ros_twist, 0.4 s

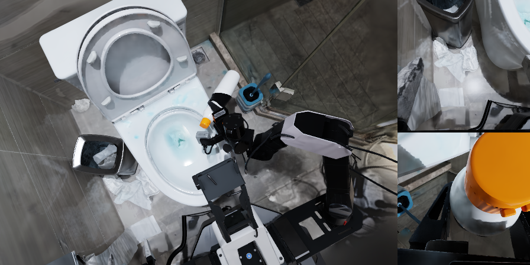R 431 -101 538, 84 7 -53, 53 2 85, 49. L 137 321 569, 82 -1 -57, -2 -100 -1, 101. Camera 245 38 1352, 16 -8 -98, -43 -90 0

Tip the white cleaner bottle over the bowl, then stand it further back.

right_twist: {linear: {x: -0.041, y: 0.099, z: -0.077}, angular: {x: -0.47, y: -0.11, z: 0.26}}
right_gripper: {position: 0.006}
left_twist: {linear: {x: 0.000, y: 0.000, z: 0.000}, angular: {x: 0.00, y: 0.00, z: 0.00}}
left_gripper: {position: 0.101}
